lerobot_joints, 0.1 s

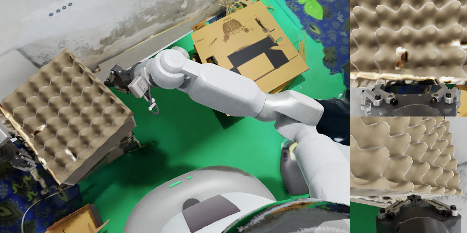R joints -18 71 -22 91 -33 -13 -54, 556 125 354, 39 62 -67, 68 30 67, 0. L joints 151 7 -107 -103 -21 39 54, 438 395 357, 22 -11 -97, -90 -40 -16, 97. Camera 135 46 1245, 26 -10 -96, -36 -93 0
{"right_j1.pos": -18.5, "right_j2.pos": 70.7, "right_j3.pos": -21.9, "right_j4.pos": 90.8, "right_j5.pos": -33.1, "right_j6.pos": -13.3, "right_j7.pos": -54.3, "right_grip.pos": 0, "left_j1.pos": 151.4, "left_j2.pos": 6.9, "left_j3.pos": -107.2, "left_j4.pos": -103.0, "left_j5.pos": -21.3, "left_j6.pos": 38.6, "left_j7.pos": 54.0, "left_grip.pos": 100}

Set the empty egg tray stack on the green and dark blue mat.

{"right_j1.pos": -19.1, "right_j2.pos": 72.2, "right_j3.pos": -22.6, "right_j4.pos": 91.4, "right_j5.pos": -33.3, "right_j6.pos": -13.7, "right_j7.pos": -54.2, "right_grip.pos": 0, "left_j1.pos": 151.6, "left_j2.pos": 7.9, "left_j3.pos": -107.4, "left_j4.pos": -103.7, "left_j5.pos": -22.4, "left_j6.pos": 38.3, "left_j7.pos": 53.0, "left_grip.pos": 100}
